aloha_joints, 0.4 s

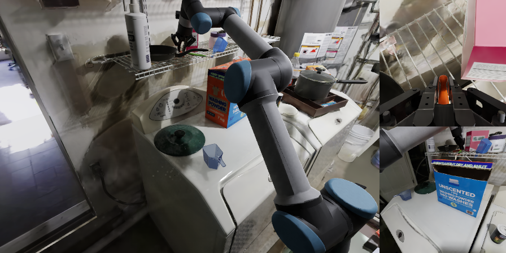R joints -194 -41 22 -101 -91 14, 905 -98 330, 50 -14 -86, -45 -89 -11, 15. Camera 19 537 564, 65 -51 -57, -61 -79 1
[-3.392, -0.722, 0.377, -1.766, -1.587, 0.245, 0.17]

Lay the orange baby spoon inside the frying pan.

[-3.387, -0.801, 0.455, -1.778, -1.576, 0.231, 0.00]
